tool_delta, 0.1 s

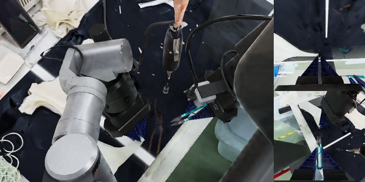R 128 875 283, -59 77 -26, -39 0 92, 18. L 7 929 241, 27 91 -30, 71 1 70, 9. Camera 943, 0 93 36, 100 0 0

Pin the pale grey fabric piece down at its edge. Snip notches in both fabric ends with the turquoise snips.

R500500500500500500499 L493495486500500500491
